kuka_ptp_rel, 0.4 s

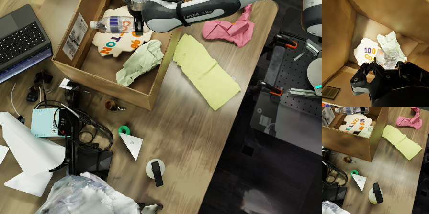R joints 20 44 -10 -77 8 125 -19, 738 166 208, 6 1 -100, -44 90 -1, 59. Camera 467 595 1153, 7 -18 -98, -91 -41 1

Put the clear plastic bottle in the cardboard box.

PTP_REL {A1 -6.20, A2 10.19, A3 3.22, A4 2.74, A5 -0.15, A6 7.66, A7 -3.94}
GRIP(19.1)
